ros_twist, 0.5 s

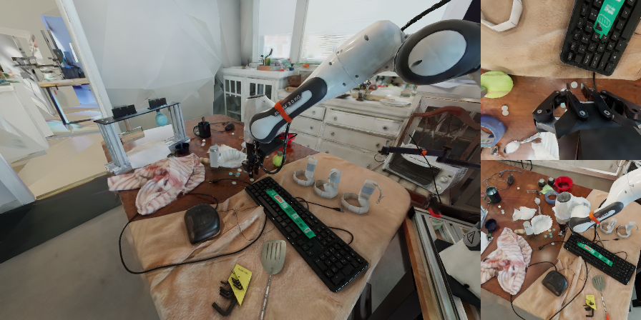R 700 -78 36, -1 0 -100, 22 98 0, 30. Camera 389 539 522, 45 -73 -51, -85 -52 -1

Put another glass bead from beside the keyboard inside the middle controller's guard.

twist: {linear: {x: 0.001, y: 0.000, z: -0.033}, angular: {x: 0.00, y: 0.00, z: 0.00}}
gripper: {position: 0.030}
